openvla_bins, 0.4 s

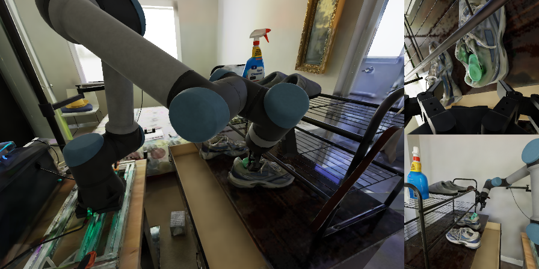R 161 65 551, 3 43 90, -12 90 -42, 78. Camera 474, -3 -90 -44

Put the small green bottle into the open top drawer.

136 152 163 128 126 127 235
